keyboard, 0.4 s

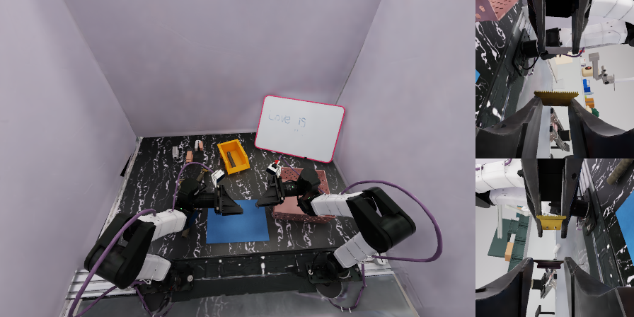R 88 641 335, -99 1 -11, -2 96 28, 33. L 12 647 308, 100 4 6, 5 -97 -23, 25. Camera 826, 1 76 64, 100 -1 0

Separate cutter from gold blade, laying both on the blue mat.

R> d2 f20 w11 k1 e2 l13 x33 L> a17 f20 w13 k3 q2 j13 x25
